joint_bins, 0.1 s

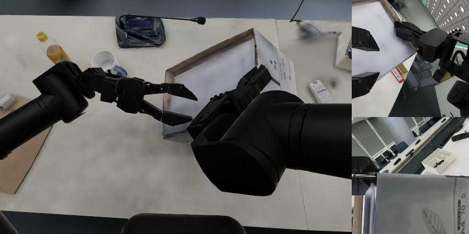R joints 17 -160 -44 -136 11 -14 87, 427 -181 375, 76 -50 -41, 3 67 -75, 5. L joints -74 57 -81 -106 47 -20 -48, 364 -25 310, -16 -97 -19, -83 24 -51, 45. Camera 149 -10 848, 33 4 -94, 2 -100 -3

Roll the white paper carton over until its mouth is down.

128 128 128 128 128 128 128 0 120 121 130 135 120 130 123 106
